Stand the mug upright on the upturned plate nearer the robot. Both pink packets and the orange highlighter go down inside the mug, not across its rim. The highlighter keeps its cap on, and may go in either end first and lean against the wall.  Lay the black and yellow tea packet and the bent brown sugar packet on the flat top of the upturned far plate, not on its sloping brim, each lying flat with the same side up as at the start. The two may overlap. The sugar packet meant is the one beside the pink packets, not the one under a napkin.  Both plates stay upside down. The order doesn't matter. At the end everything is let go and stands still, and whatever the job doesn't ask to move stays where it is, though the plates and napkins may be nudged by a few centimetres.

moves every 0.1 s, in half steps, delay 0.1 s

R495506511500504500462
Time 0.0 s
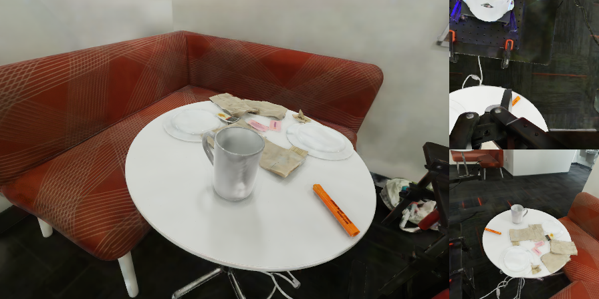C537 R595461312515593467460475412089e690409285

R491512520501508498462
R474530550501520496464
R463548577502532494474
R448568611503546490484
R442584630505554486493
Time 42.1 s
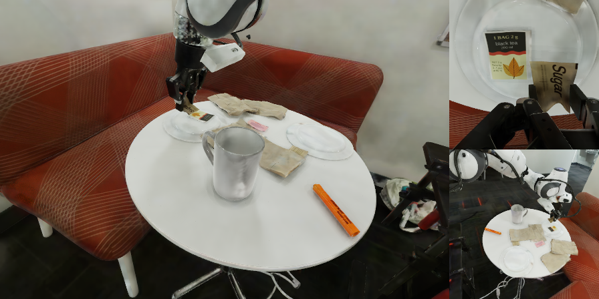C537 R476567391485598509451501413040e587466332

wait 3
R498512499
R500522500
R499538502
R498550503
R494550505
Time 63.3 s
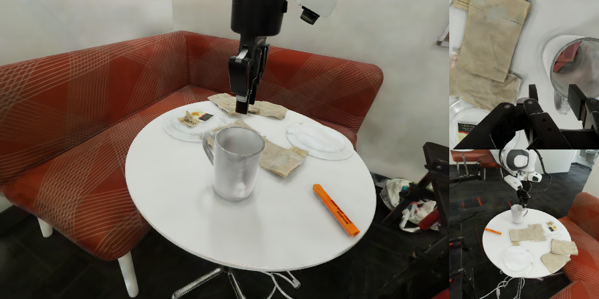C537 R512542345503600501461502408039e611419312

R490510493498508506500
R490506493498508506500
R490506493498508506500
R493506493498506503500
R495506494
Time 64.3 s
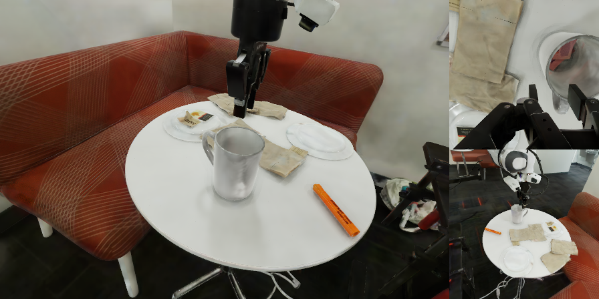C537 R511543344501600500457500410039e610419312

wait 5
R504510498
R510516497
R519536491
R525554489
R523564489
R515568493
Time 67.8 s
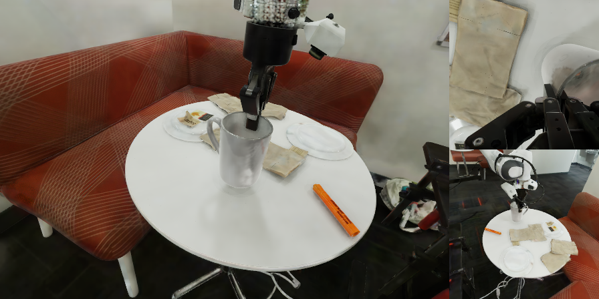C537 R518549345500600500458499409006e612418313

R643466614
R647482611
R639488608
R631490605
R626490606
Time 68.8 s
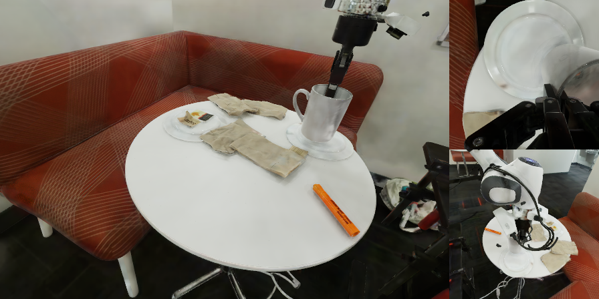C537 R572549386502600499457500410006e633409320

R538488557
R511484537
R493482524
R486482520
R484482518
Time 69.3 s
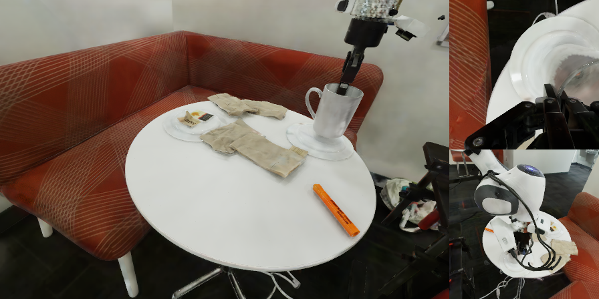C537 R581550392502600498457499410006e635409321

R484482518
R484482518
R486484517
R490486515
R492490511
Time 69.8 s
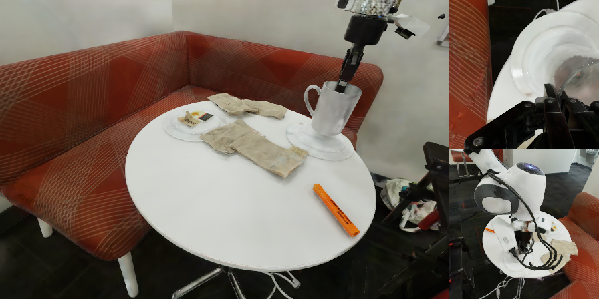C537 R580548393500600500457500410006e635409321

R497496508
hold
hold
R501504496
R501504496
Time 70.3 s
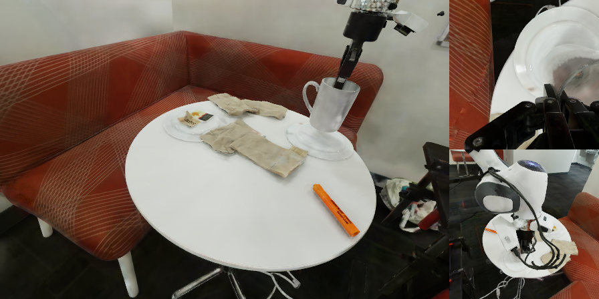C537 R579547395499600501457500410006e636409321

R501504496
R500504497
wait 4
R502512501
R502520501
R502528501
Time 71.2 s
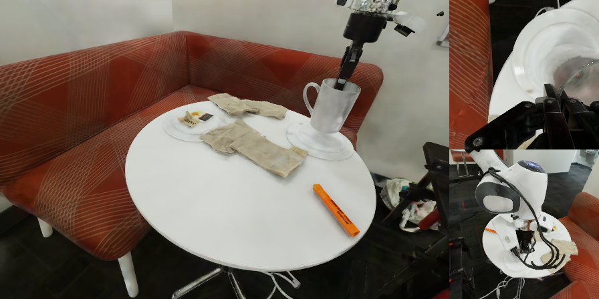C537 R579548394500600500457500410006e635409321

R502534501
R499532504
R498530506
R497526505
R497522505
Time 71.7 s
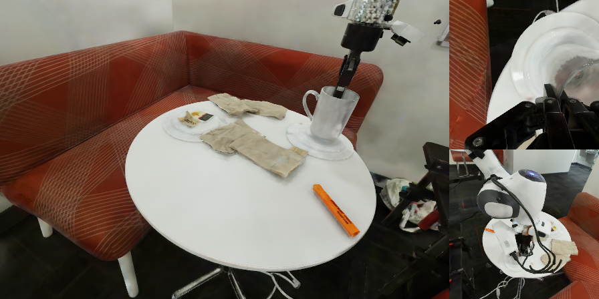C537 R580553394501600499457499410006e633410323

R495514504
R495508504
R495506504
R495506504
R495506504502500504530
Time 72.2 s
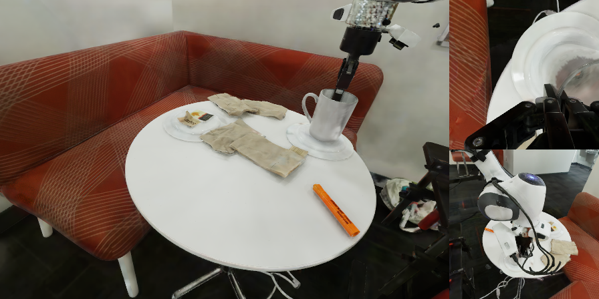C537 R580554394501600499457499410006e632411324

R496506502500500503530
R498506499502500501529
R502506497500500500519
R504506498500500500510
R507506497
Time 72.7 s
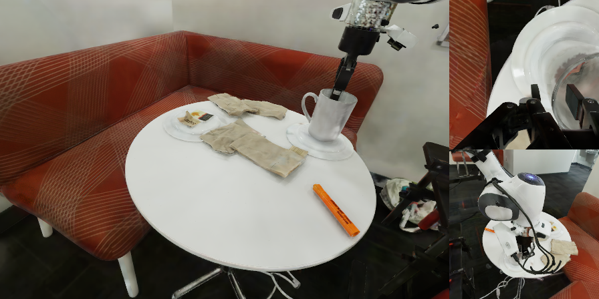C537 R579554394500600500457500410036e631411324

R508504499
R507502497
R504500498
hold
hold
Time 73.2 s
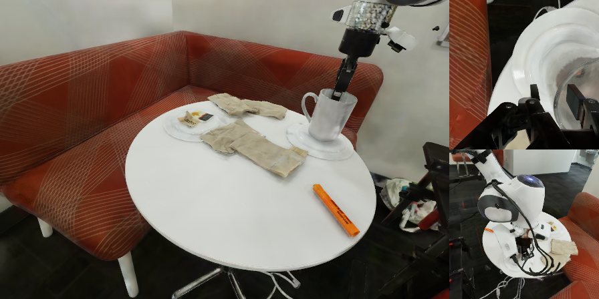C537 R580555394500600500457500410036e632411324

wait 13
R501486498
R503474500
R503438500498502496500
R504404498496504495500
R496380475490516486500
R485366455485528480500
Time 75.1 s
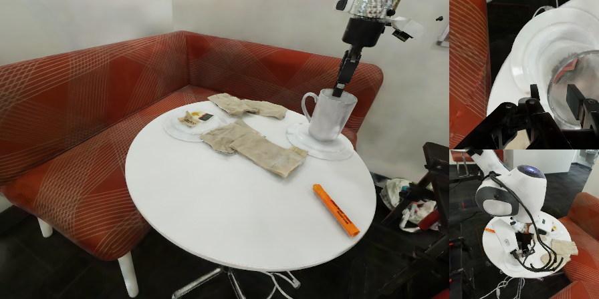C537 R579547394499600498457498410036e635409321

R463420415474544467509
R443478386469556458509
R431536370463562452507
R421574366462566451500
R418598370460564452500
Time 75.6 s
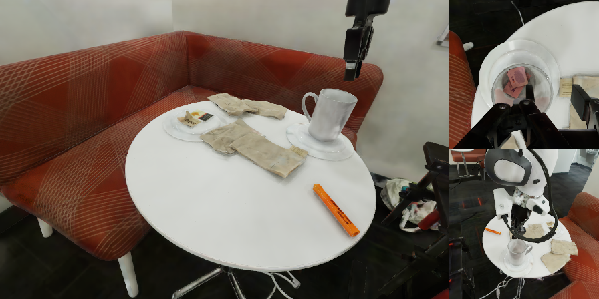C537 R573535374514597478433493426046e636407317

R418608378459562454500
R420616384461558458500
R421622390462554463500
R431618404468546470500
R437612416471540475500
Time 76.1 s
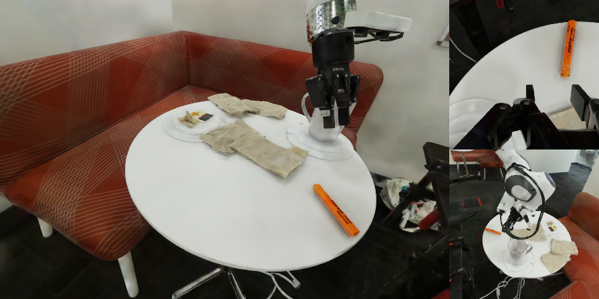C537 R561553349520584449411494455045e618418325

R451586438478530479500
R460564457483522483500
R471538479490514486500
R477520491494510488500
R483510496495508489500
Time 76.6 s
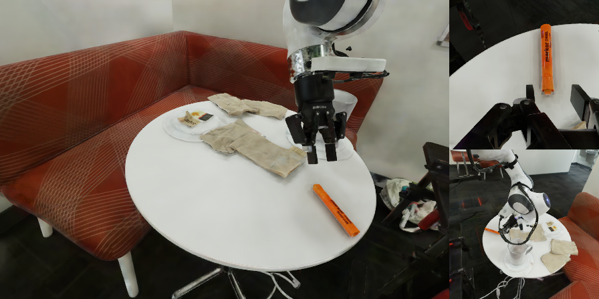C537 R555566339518576437405496468045e608428330

R486508495497508490500
R489508495497506490500
R491510496497506490500
R491510496497504493500
R492510497
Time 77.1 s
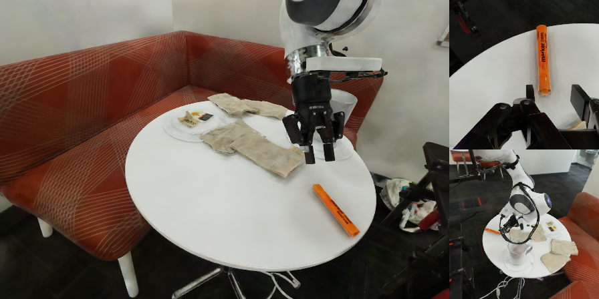C537 R554566338518575436404498471045e607429330

R497508498
R498504499
hold
hold
R503496502
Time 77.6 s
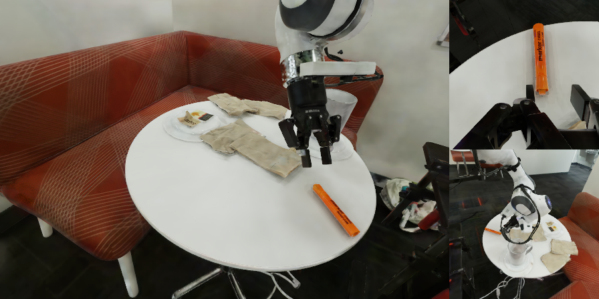C537 R553568338519574435404500471045e606431331

R503496502
R503496500
R503496500
R501496498
R501496498
R501496498
R506502487
R512506476
R524518449
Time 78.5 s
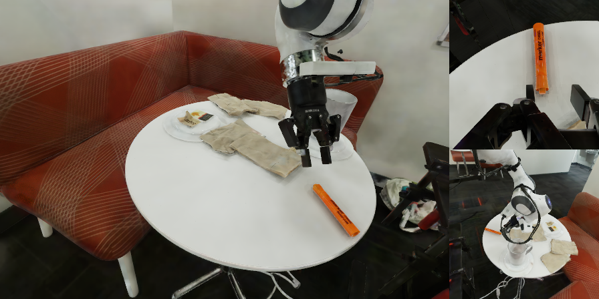C537 R553568338519574435404500471045e606431330

R534530424
R533546426
R532556434
R523552460
R516548482
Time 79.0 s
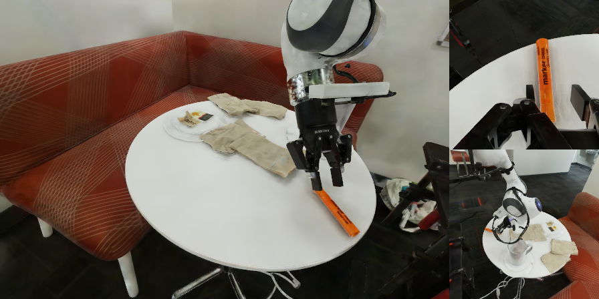C537 R557574326520573435404502472045e604430328

R508536496
R502528501
R499520502
R499516502
R497516500501498506460
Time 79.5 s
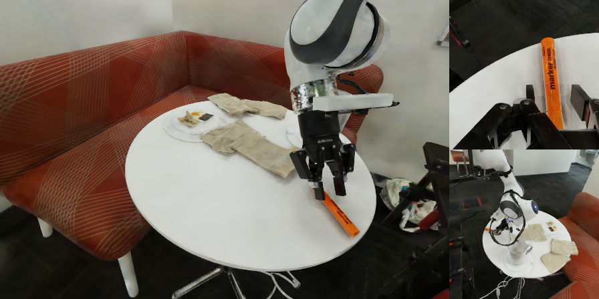C537 R559577325520573435404502472045e603431327

R497516500501498506460
R500514500500500503460
R501510498499500502468
R501506498499500502477
R502502501499500502484
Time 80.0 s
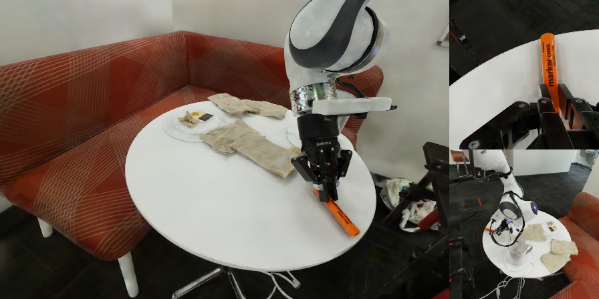C537 R558579325519574436404500471016e603432328

R502502501500500500484
R502502501500500500484
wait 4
R502488501
R502476501
R504438505503502500490
R505400511507504500490
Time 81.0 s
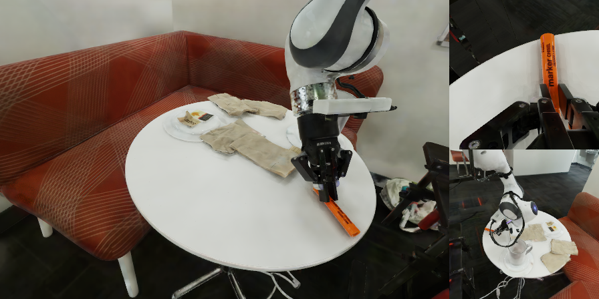C537 R558579325519574435404499471016e604431328

R513358536524512500490
R525326557538520498490
R541316583557528499490
R550320595570532498490
R558328595576536500490
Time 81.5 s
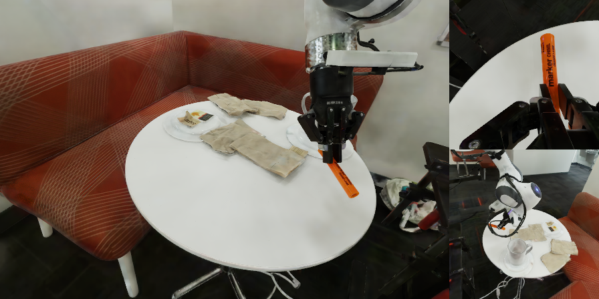C537 R558559337512585449402502481016e618418321

R559336593578538501490
R559348596579540502490
R559356603581542504490
R560376616583544500490
R561396632584544499490
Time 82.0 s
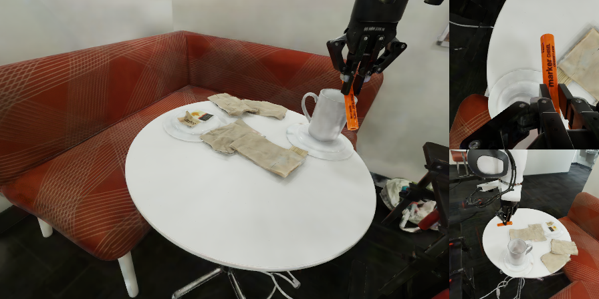C537 R566533360506600496400506506016e645404308

R557428634580542495490
R552454630572540492490
R539474601553530494490
R524484576540524496490
R511488547526514499490
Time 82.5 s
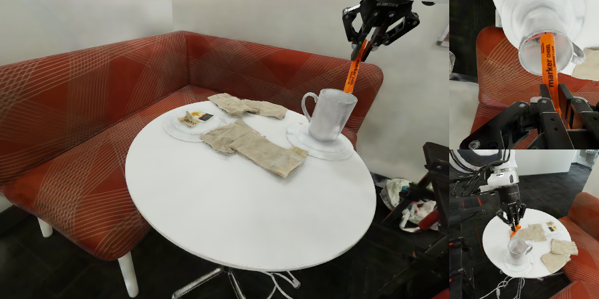C537 R576523382514592536405502530016e653402303

R502488531516510499490
R497486522512506501490
R496482519510504500490
R498480520510504500490
R498482520509504501490
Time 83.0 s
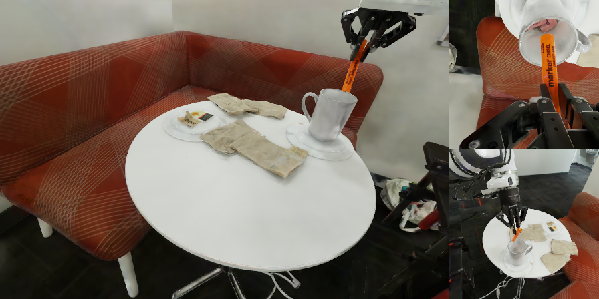C537 R577524385516590541406501533016e651402304

R497482518507504500490
R498486513
R500490507
R502496501
hold
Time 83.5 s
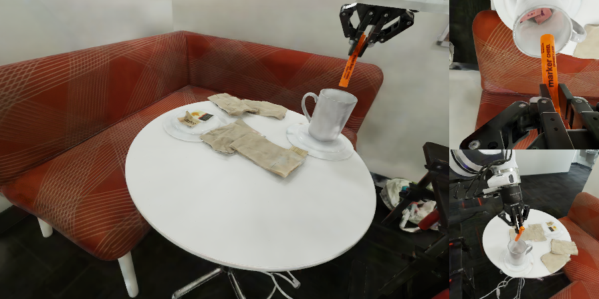C537 R576522387515589544406499535016e651402304

hold
hold
hold
hold
hold
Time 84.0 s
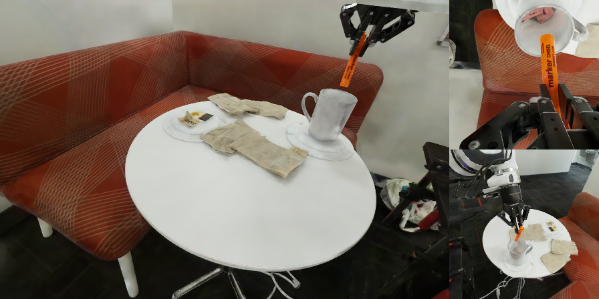C537 R577522387516588544406500535016e651402304

R500512497
R500526493
R500558493
R500586490
R498612489
R500626490
R500616493
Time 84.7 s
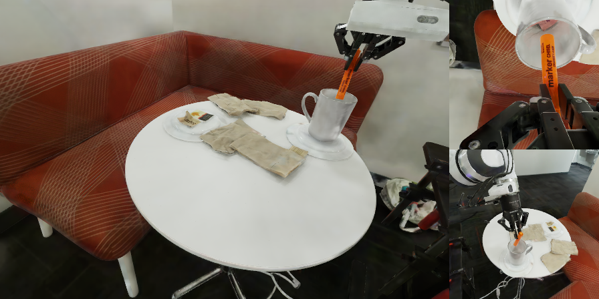C537 R577532386518587545406501535016e646403308

R499600494
R497574498
R494552501
R492530504
R494516505
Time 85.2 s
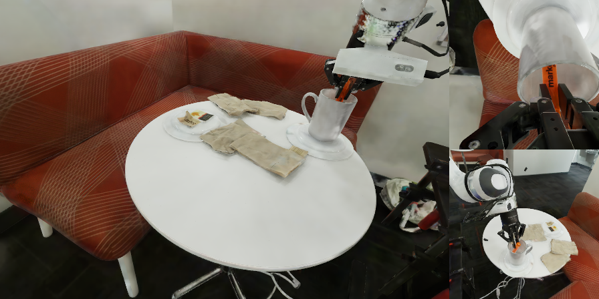C537 R578548385518588545406502535016e636407315

R495508504498498503516
R496506502498498503516
R496504502498498503516
R497506500498498503509
R499506502
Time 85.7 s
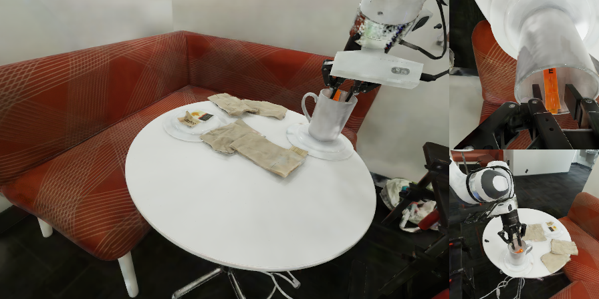C537 R577549385518588544406501535032e635407316

R500506500
hold
hold
hold
hold
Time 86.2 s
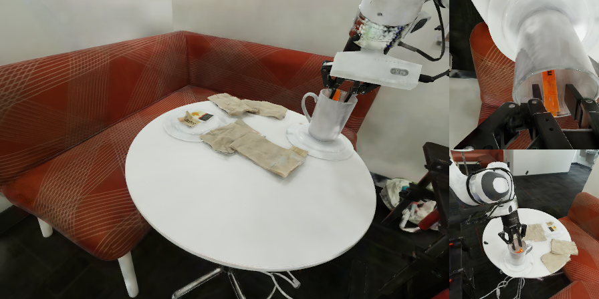C537 R577550386517588544406500535032e635407316

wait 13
R499490494
R497480490
R494456481498500503500
R492434470495502504500
R494408467484502506500
R498392464475502507500
R503386468466502510540
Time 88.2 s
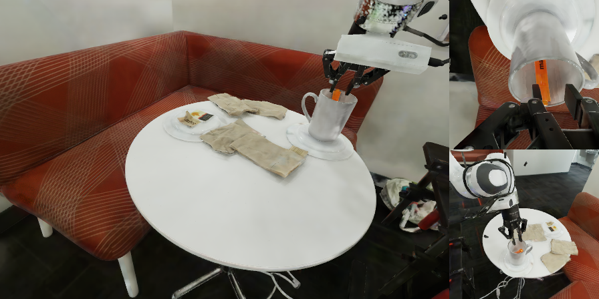C537 R574542384514591540406499534032e640405312

R508388471462502512540
R509412477465502512540
R507434483471500509540
R502462484482500504536
R498482486487500501527
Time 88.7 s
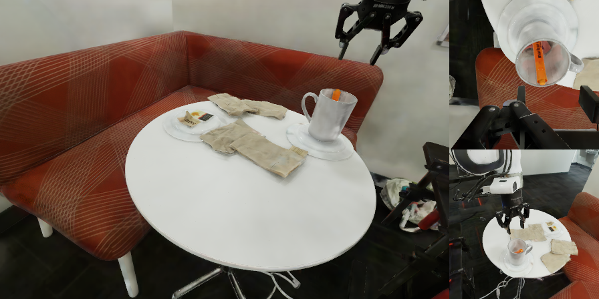C537 R575525381507597522406499534066e652402305

R495492487491502499518
R494496488493502500509
R494494491494504498500
R493494493494504498500
R493494495
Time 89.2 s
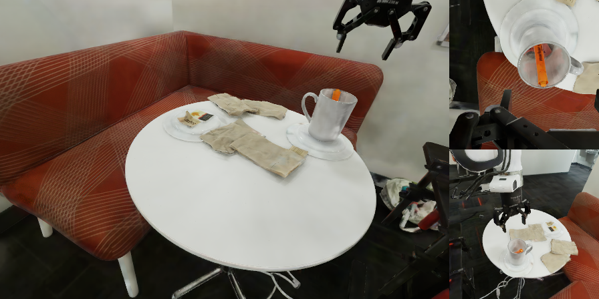C537 R575524380507598520406500534089e653402304

R494496498
hold
hold
R499504502
R499504502
